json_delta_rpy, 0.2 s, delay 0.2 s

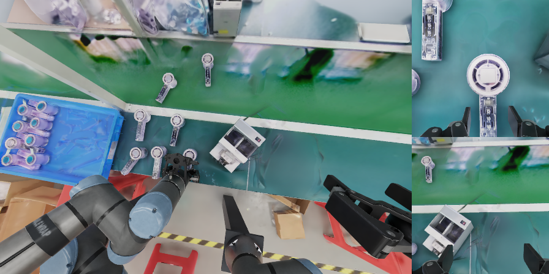R 379 -352 418, 47 1 -88, 1 -100 0, 88. L 322 -14 68, 24 -1 -97, -4 -100 0, 51. Camera 387 -126 654, 13 8 -99, 15 -99 -7

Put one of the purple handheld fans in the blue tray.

{"left": {"position": {"x": -0.1, "y": 0.1, "z": -4.5}}}
